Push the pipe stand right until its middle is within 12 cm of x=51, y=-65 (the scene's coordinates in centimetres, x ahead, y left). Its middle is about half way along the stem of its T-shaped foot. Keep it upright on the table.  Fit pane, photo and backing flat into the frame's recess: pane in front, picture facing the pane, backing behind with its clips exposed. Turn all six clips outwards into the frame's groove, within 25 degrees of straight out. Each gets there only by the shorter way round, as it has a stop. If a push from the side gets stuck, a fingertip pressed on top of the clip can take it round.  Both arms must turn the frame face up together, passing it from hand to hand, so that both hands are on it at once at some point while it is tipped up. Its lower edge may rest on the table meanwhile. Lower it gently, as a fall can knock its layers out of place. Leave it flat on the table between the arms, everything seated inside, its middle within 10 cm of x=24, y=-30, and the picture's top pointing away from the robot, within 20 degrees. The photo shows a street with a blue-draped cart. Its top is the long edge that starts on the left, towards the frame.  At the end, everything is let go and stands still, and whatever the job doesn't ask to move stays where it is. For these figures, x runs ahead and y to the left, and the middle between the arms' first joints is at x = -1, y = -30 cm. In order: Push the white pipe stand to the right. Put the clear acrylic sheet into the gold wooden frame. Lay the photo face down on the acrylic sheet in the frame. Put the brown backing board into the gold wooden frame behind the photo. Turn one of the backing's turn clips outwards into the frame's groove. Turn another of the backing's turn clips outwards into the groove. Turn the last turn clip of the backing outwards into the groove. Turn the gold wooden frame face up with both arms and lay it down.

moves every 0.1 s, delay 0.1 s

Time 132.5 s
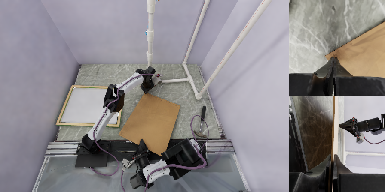C559 R503700293458512590504401515002 L512715387528595515551498414000

R498494500503499501499 L481541478488499510500
R498496500 L481541478488499510500
R498497500 L481541478488499510500
R498497500 L481541477488499510500
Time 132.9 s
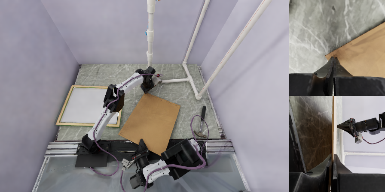C559 R502699294457510590505401514002 L512715387528595515551498414000

R499497499 L481541477488499510500
R500497500 L481541477488499510500
R500497500 L481541478488499510500
R500497501 L481541478488499510500
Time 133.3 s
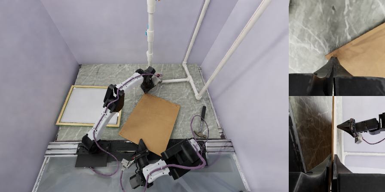C559 R502699294457510590505401514002 L512715387528595515551498414000

R500497501 L481541477488499510500
R500497500 L482541477488499510500
R500497500 L482541477488499510500
R500497500 L481541478488499510500
R500497501 L481541478488499510500
R500497501 L481541478488499510500
R500497500 L482541477488499510500
R500497500 L481541478488499510500
R500497500 L481541478488499510500
R500497501 L481541478488499510500
R500497501 L482541477488499510500
R500497500 L482541477488499510500
R500497500 L481541478488499510500
R500497500 L481541478488499510500
R500497501 L486531483491499507500
R500497501 L491520487494500504500
R500497500 L496509492496500502500
R500497500 L501499497499500499500
R500497500 L502487499501500497500
R500497501 L503475500503500496500
R500497501 L494464497504496495500
R500497500 L485454493505493495500
R500498500 L476444490506490495500
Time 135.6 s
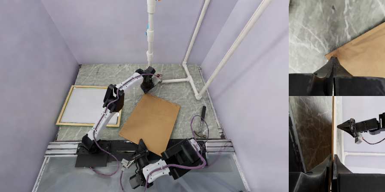C559 R502699294457510590505401514002 L511715386528595514551498414000

L483449496507491494500
R500487501 L470452501508487494500
R500475501 L455459500507484495500
R501461503499501502499 L444468496505483497500
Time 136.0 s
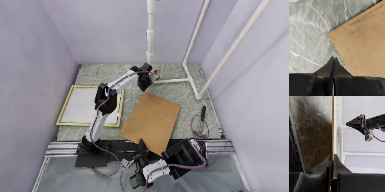C559 R502698294457510590505401514002 L506701383531593521556500417000

R501452505497502502499 L445465499507483497500
R501449507496503502499 L453464503509484496500
R501464506497503500499 L468474502507488497500
R503469511495504499499 L468480500506489497514
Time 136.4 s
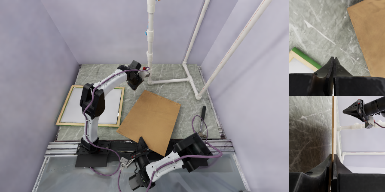C559 R502683294457511590512402517002 L490693382529592528567502426000

R505471514493505498499 L464484500505489497506
R506466516489506500499 L455484497505487498506
R504472512489505500499 L462481500505488498500
R503474511486504500499 L463479501506488497507
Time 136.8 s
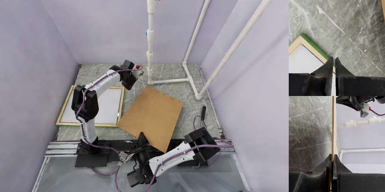C559 R503671298461511591518403519002 L480690381527591533574502432003

R504479511485503498499 L463482500506489497507
R504477513482504498499 L456486496505488497505
R502485509482503498499 L463488497504489498500
R502486508480502499499 L463487499505489497509
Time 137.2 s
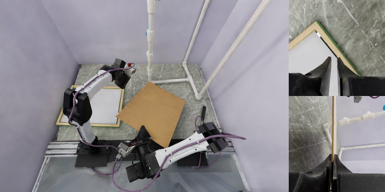C559 R504659302464511593524405521002 L470687381525589538579504439010

R502490507478501499499 L464488500506490497509
R503487509476501499499 L457491497505489497507
R500492506477500500499 L463491498505490497500
R501490506477499501499 L465489499506491497510
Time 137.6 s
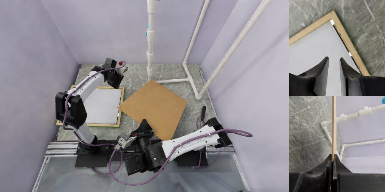C559 R506646307468516593533410527002 L457684381521587543586504449019

R501491505476498501499 L466490499506492497510
R500487508475499503499 L459492499505490497507
R497492504477498503499 L465493499505492497500
R498491504477497505499 L464494499505492497509
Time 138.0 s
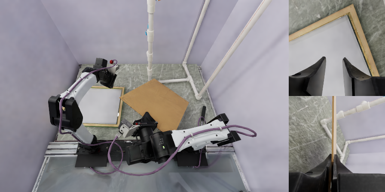C559 R509636312471522593541415533002 L445682382518586548591505458028

R498492504476495505499 L466495499505493497509
R498487507474495508499 L459495499506492497507
R495493503476494507499 L466495499505493498500
R495493503476493509499 L467495499506493498509
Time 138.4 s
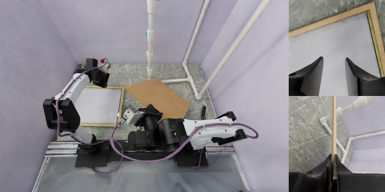C559 R514626317474529592548421538002 L434682383515584552594504467037

R493495502476492509499 L467495500506493497509
R491492505475492512499 L460496501506492497507
R487497500478491511499 L467496500505493498500
R486497499478490512499 L467496501506493498509
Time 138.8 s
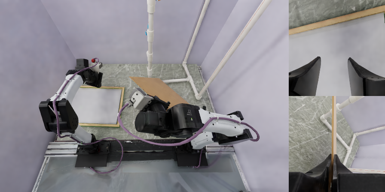C559 R519618323475535590557429543002 L422681383511582556597503476046

R484498499478489514499 L469497502506494498509
R485493503476490517499 L461498502506492497507
R480497499479490515499 L467498501505493498500
R477498498480488516499 L467500502505493498509
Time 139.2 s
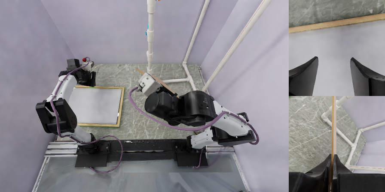C559 R524614327476540588563437546002 L413680384508580559598503483055

R473500499480488517499 L468502505505494498509
R474498504478488520499 L461503507505493497507
R470499500481488519499 L467504506504494498500
R466499499482487520499 L466502508505493498507
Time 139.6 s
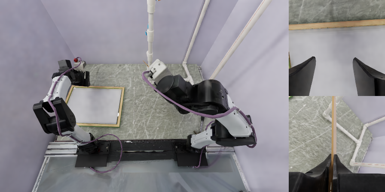C559 R529610332476545586571447547002 L402680385504578562600502492063

R462500499482486521499 L466496512507494499506
R462497502481487523499 L461493514508493499505
R462496502484488523499 L465494513507493499500
R459498499485486522499 L470496511506494499500
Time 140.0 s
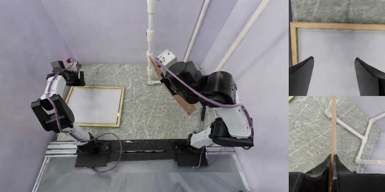C559 R534608336476550583578459547002 L389682386499577563600500501070

R455500497486485522499 L478496511506496499500
R455498498486486523499 L479495512506496499500
R455495499488487524499 L478495510505495499500
R453494498489487523499 L481495509505496499500
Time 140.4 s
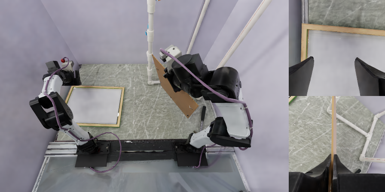C559 R536608338475554581581465548002 L383683388496576565600500506070

R452494497490486522499 L485495508505496499500
R452493497491486522499 L487495507505497499500
R452493498491487522499 L488495507505497498500
R453493499491487522499 L487494508505497498500
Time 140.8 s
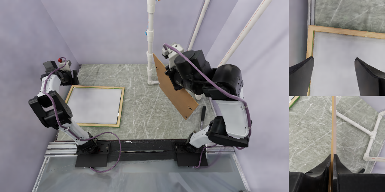C559 R536608338474555579583470548002 L379683389495575565600500508070

R453492499492487522499 L487495508504496498500
R453493498492486521499 L490495507504497499500
R452493497493486520499 L494495505504498499500
R452493496494486520499 L496495503504498499500
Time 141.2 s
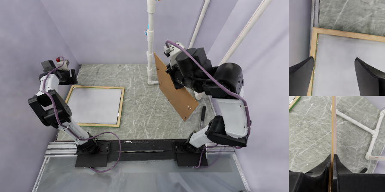C559 R537608339474556578584473547002 L376683390494575566599499510070

R452492497494486520499 L496495503503498499500
R452493497494486520499 L496495503503498499500
R453492497495486519499 L496495503503498499500
R456491497496486518499 L497495503503499499500
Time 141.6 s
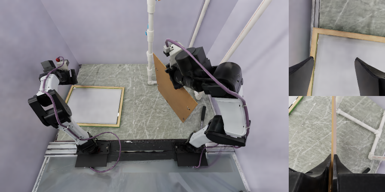C559 R535609339472558577584476548002 L376683390494574566599499511070

R462489495498487516499 L498496503
R469488494499488515499 L499497502
R475489494499489512499 L500498502
R480492493499490509499
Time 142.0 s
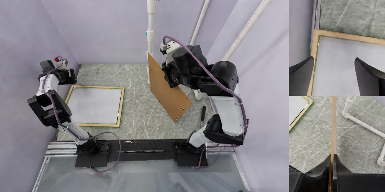C559 R529608340465556575584484552002 L375682391494573568599498512070

R486495493498492506499
R491497494499494504499
R495499495499496502499
R498499497
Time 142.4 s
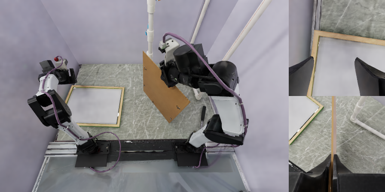C559 R524607339457555572582490557002 L375682391494573568599498511070

R501500498
R502500499
R503500499
R503500499
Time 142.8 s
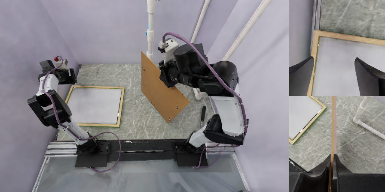C559 R524607339455555571581491558002 L375682391494573568599498511070

R503500499
R503500499
R503500499
R503500499
R503500499
R503500499
R503500500
R502500500
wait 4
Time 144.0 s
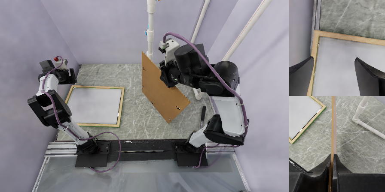C559 R524607338455555571581491558002 L375682391494573568599498511070

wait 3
R500500504498501503499
R502499507496503506499
R502499514492506511499
R500499518488507517499
R494502519485508521499
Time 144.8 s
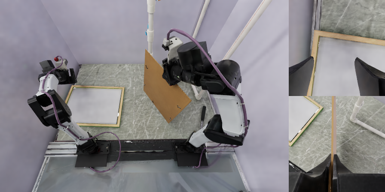C559 R527606341457554573584495554002 L375682391494573568599498511070

R486508519483508523499
R477512519483507525499
R471515520483507526499
R468515519485508528499
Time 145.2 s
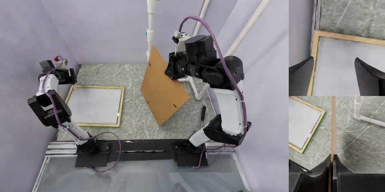C559 R529608347458557571590514542002 L375682391494573568599498511070

R467511517487509530499
R463510516490510532499
R460510516491510533499
R456513517492510533499
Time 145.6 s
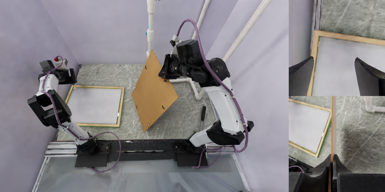C559 R523617351456559568590535528002 L375682391494573568599498511070

R452515516493509533499
R455509513495507529499
R454508510496506528499
R453506508498505528499
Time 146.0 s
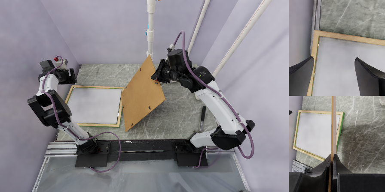C559 R514627355453556568584553515002 L375682391494573568599498511070

R453510508498506528499
R453514507498506527499
R452513507498506526499
R452512508499506526499
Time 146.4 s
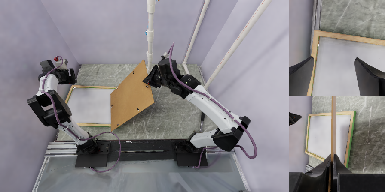C559 R503637356449552569576564508002 L375682391494573568599498511070

R462502507500505523499
R462505508500504522499
R460511508499504521499
R455521507498504521499
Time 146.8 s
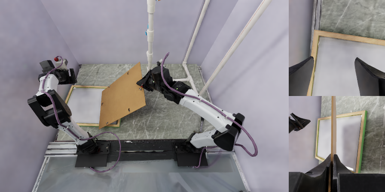C559 R495641357446544571567574505002 L375682391494573568599498511070

R461518504498503518499
R461518503498502518499
R461514504499503519499
R457515505500503522499
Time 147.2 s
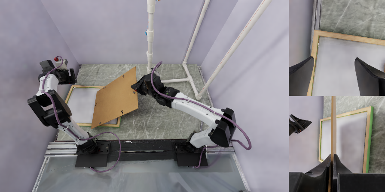C559 R486651357445542572562578502002 L375682391494573568599498511070

R463511503499502519499
R463515501499502519499
R463514501499502519499
R458516502500503521499
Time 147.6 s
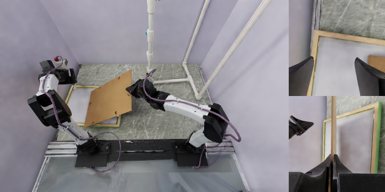C559 R477659358444538573556583500002 L375682391494573568599498511070

R466511500499502519499
R467513499499501518499
R470509499499501518499
R469509500500502518499
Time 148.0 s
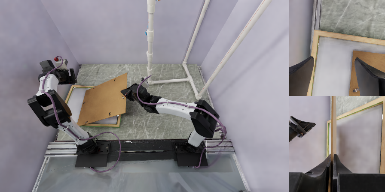C559 R469666359443534575550587499002 L375682391494573568599498511070

R471512498499501517499
R475508497499501516499
R479504497499500515499
R482502497499500514499
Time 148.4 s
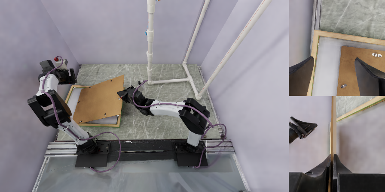C559 R462672359442530576544590499002 L375682391494573568599498511070

R484501497499500513499
R485500496499500512499
R485499496499500512499
R485499496499500512499
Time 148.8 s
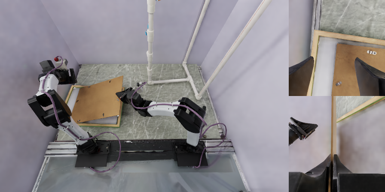C559 R459674360442528576541591498002 L375682391494573568599498511070

R485499496499499511499
R487497496499499511499
R489494496499499510499
R490493496499499509499
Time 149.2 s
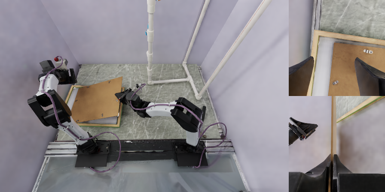C559 R458676360442526577539592498002 L375682391494573568599498511070

R491492496499499509499
R491492496499499509499
R491492496499499509499
R491492496499499509499
R493490497499499508499
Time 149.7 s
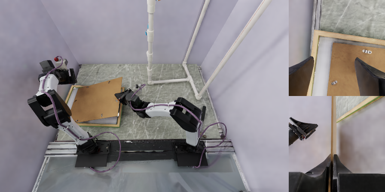C559 R457677359441526577537593497002 L375682391494573568599498511070

R495489499500499507499
R498491500500499504499
R499494500
R499498500
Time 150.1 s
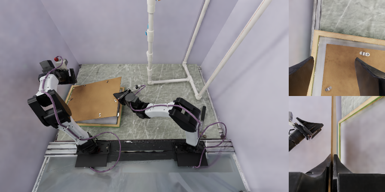C559 R455675359440523577531595497002 L375682391494573568599498511070

hold
hold
hold
hold
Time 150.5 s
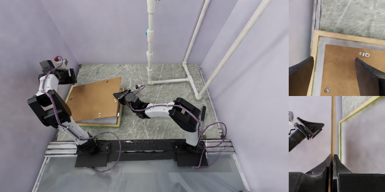C559 R455675359439522576531595497002 L375682391494573568599498511070

hold
hold
hold
hold
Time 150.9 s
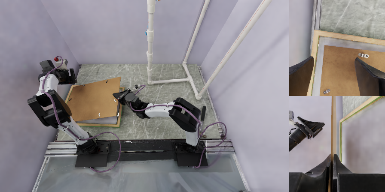C559 R455674359439522576531595497002 L375682391494573568599498511070

hold
hold
hold
hold
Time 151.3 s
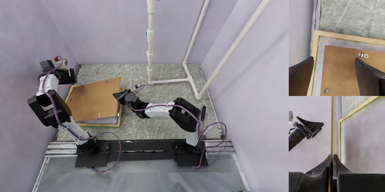C559 R455675358439523576531595496002 L375682391494573568599498512070

hold
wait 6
R499513501499502505499
R497528502498504508499
R496539503497505511499
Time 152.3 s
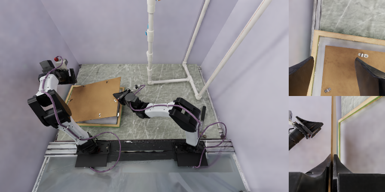C559 R455675359439522576531595497002 L375682391494573568599498512070

R499553503495505512499
R503558500494505511499
R505549498495504510499
R505535497497503510499
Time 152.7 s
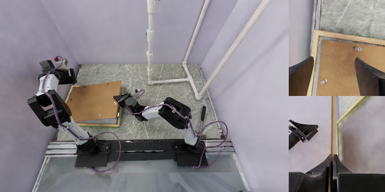C559 R453686360439520577525597494002 L375682391494573568599498512070

R504524497499503509499
R505519497499503507499
R506517497499503505499
R508514498498503503499
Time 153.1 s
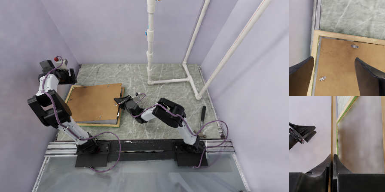C559 R452693361439517578518598493002 L375682391494573568599498512070

R509512499498504502499
R510513499498504502499
R510514500498505501499
R509514499498504501499
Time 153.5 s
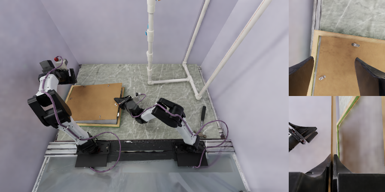C559 R452693361440515579517598494002 L375682391494573568599498512070

R509515498498503500499
R507516497500502499499
R505516496501501498499
R502515496502501497499
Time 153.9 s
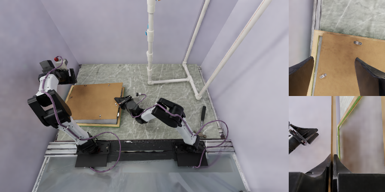C559 R453693361441514580516599494002 L375682391494573568599498512070

R499513495503500495499
R496511495503500496499
R494509496502499496499
R493510497501499496499
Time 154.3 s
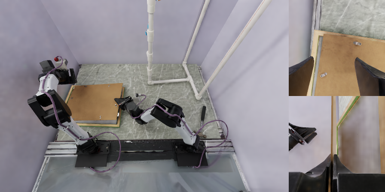C559 R453694361441514580517598496002 L375682391494573568599498512070

R491509498501499496499
R490510498500499496499
R491510498500500497499
R494510498499500497499
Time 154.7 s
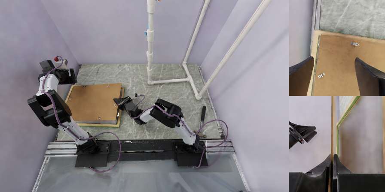C559 R451694360441513579518598497002 L375682391494573568599498512070

R497510499499500497499
R499510500499500496499
R499509500499501497499
R499508500500501497499
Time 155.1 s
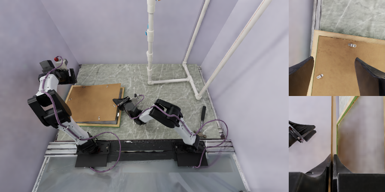C559 R450695360440513579518598497002 L375682391494573568599498512070

R499508501
R499506500
R500504500
R501504500
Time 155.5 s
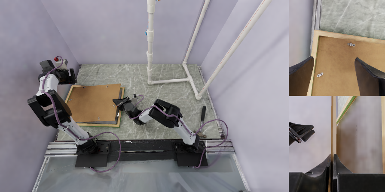C559 R449696360441514579519598497002 L375682391494573568599498512070

R501504501
R501504500
R501504500
R502503501
R502503501
R501503501
R502503501
R501503501
R501503501
R501503501
R501503500
R501502500
R501502500
R501502500
R501502501
R500500500499500497514
R499499500499500494513
R498502500499500486525
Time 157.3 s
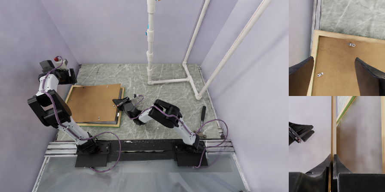C559 R449696360441514580520598497008 L375682391494573568599498512070

R497504500499499479515
R497504499499499474522
R497502497499498471513
R497499495499498470515
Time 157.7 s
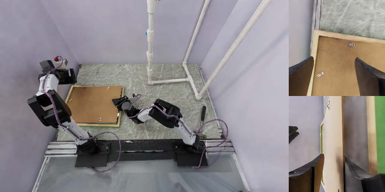C559 R449702361446526580537593495035 L375682391494573568599498512070

R498501494500498469507
R500503493499497468506
R503505492499497467500
R509503492498499473500
